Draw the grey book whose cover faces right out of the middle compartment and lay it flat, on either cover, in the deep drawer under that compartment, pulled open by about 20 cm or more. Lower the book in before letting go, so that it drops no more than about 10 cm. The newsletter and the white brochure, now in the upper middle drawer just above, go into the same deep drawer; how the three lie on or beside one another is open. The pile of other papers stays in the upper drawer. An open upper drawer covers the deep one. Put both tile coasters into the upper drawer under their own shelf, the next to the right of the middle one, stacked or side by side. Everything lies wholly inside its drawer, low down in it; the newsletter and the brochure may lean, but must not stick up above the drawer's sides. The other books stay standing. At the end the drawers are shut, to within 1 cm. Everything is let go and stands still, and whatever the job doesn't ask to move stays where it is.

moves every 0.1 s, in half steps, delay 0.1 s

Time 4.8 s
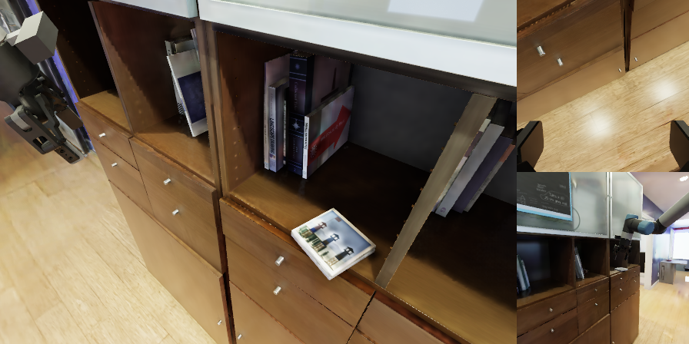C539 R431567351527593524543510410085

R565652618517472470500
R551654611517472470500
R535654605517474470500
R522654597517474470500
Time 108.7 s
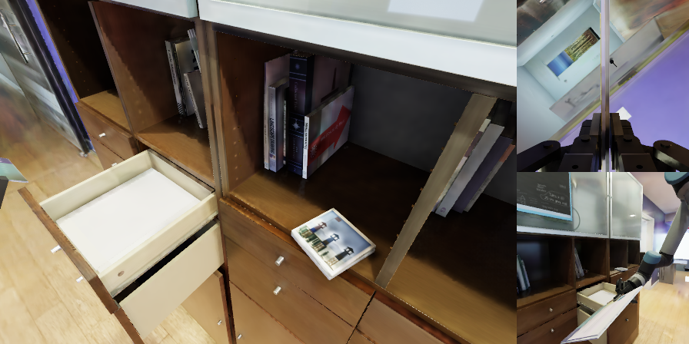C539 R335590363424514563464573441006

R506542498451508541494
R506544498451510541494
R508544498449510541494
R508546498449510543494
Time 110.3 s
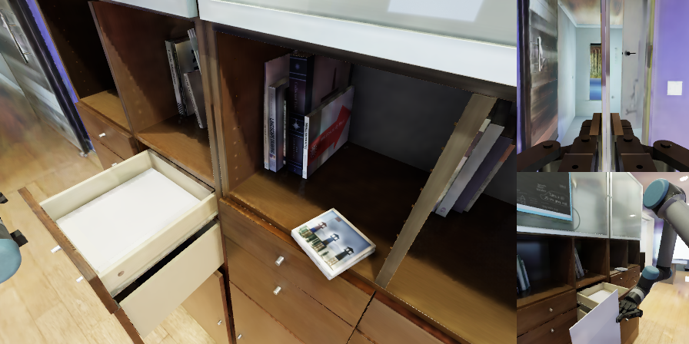C539 R337611363424514563436502423006

R512544504496502504494
R518534512
R523524521
R529516529
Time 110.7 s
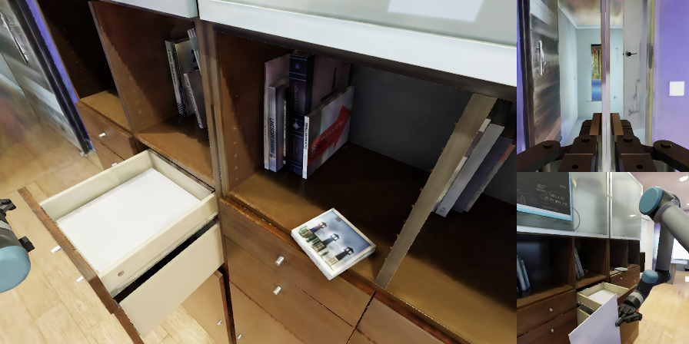C539 R338616363424514564436500423006

R531512533
R533510537
R533510537
R533508539
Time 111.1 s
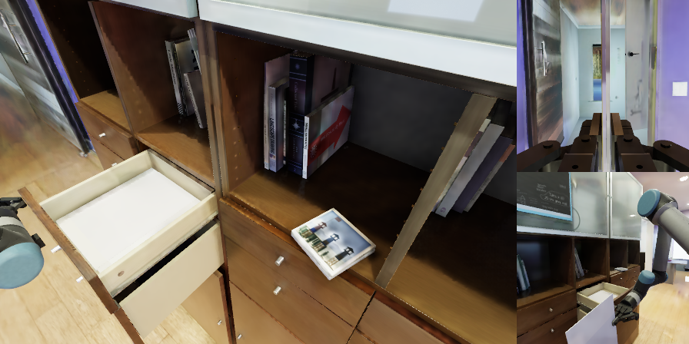C539 R342617367424514564436500423006

R527508533
R527506533
R529506533
R531504535
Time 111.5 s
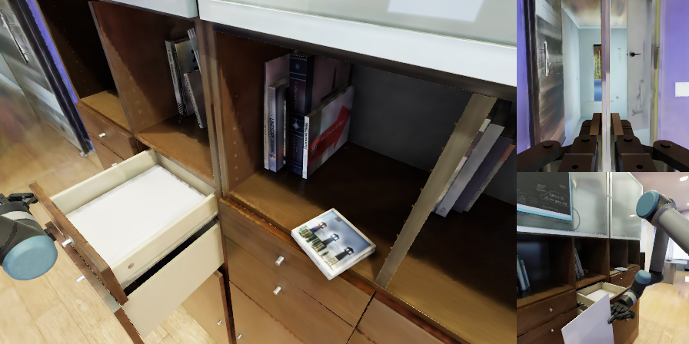C539 R345618371424514564436500423006

R531504537
R533504539
R533504539
R533504539
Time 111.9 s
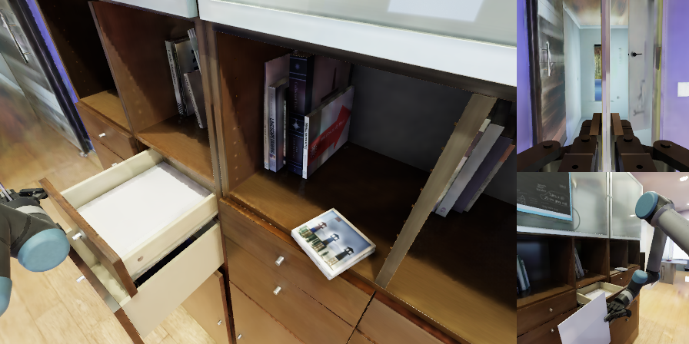C539 R349618376424514564436500423006

R529502535
R529502535
R529502535
R531504537
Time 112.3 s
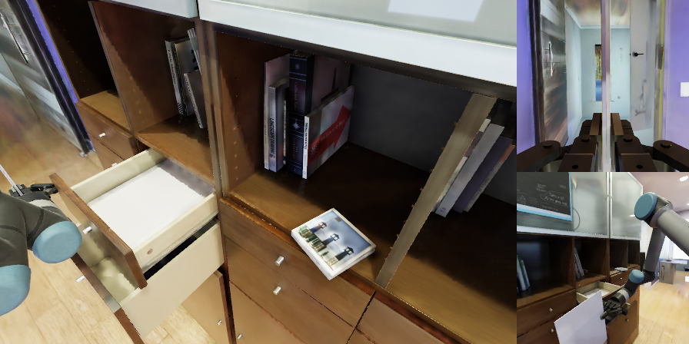C539 R352618380424514564436500423006

R533504539
R533504539
R533504539
R533504539
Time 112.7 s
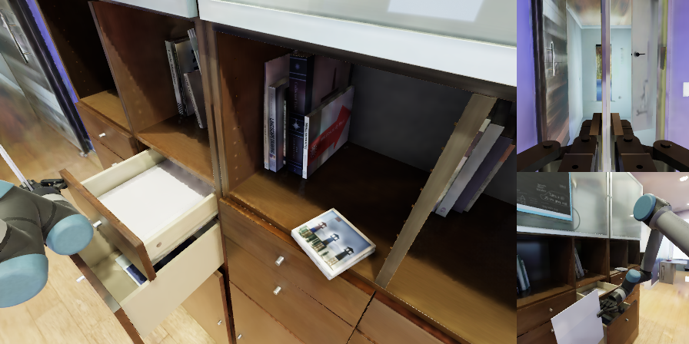C539 R356618384424514564436500423006

R529504535
R529504535
R531504535
R531504537
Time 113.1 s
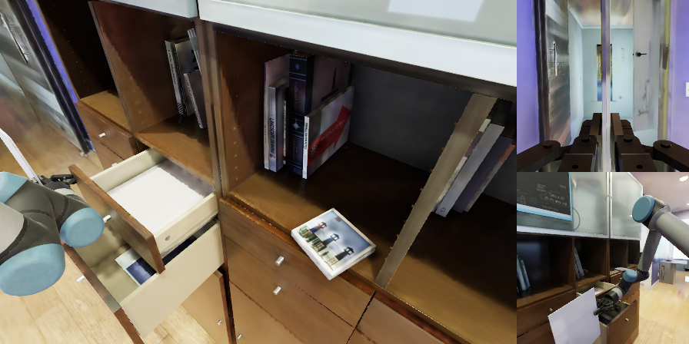C539 R359618389424514564436500423006

R533502539
R533502539
R533502539
R533504539
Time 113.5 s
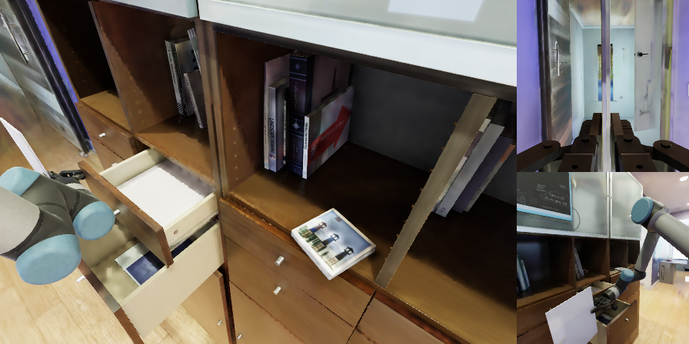C539 R363618393424514564436500423006

R533504539
R533504539
R533504539
R533504539
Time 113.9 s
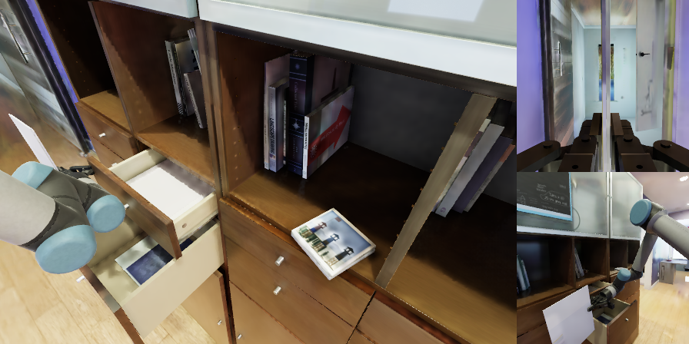C539 R367618398424514564436500423006

R533504539
R533504541
R533504541
R533504541
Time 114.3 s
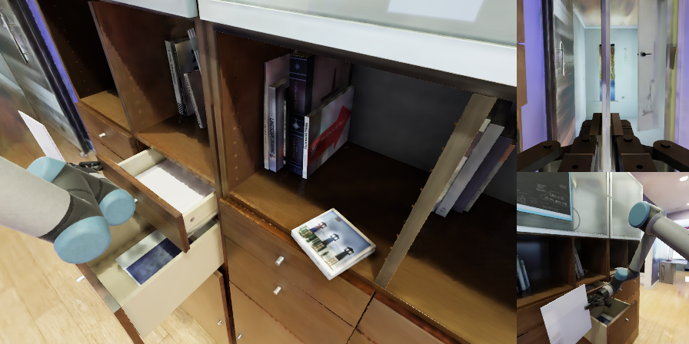C539 R371618402424514564436500423006

R533504539
R533504539
R533504539
R533504539
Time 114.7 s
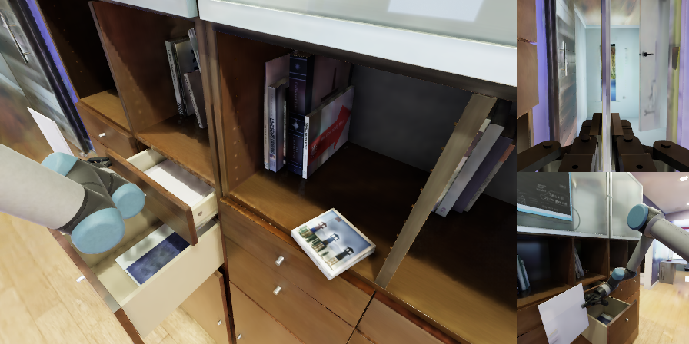C539 R375618407424514564436500423006

R533504539
R533504539
R533504539
R533504539
